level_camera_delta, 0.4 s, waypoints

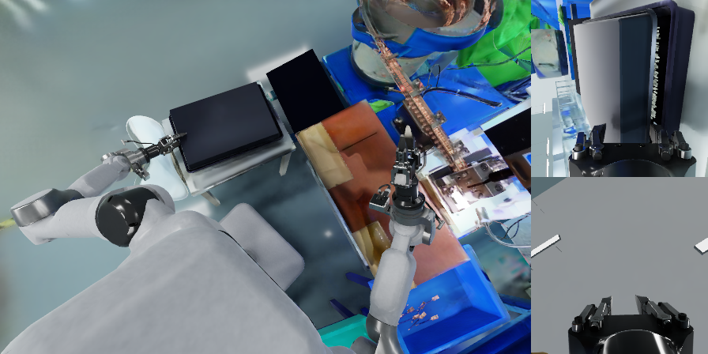R 292 503 220, -32 -73 60, -61 -33 -72, 33. L -360 1061 454, 71 38 59, -36 92 -15, 59. Camera 862, 0 97 25, 100 0 0

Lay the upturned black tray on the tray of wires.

R500500500500500500499 L465489481499500501499
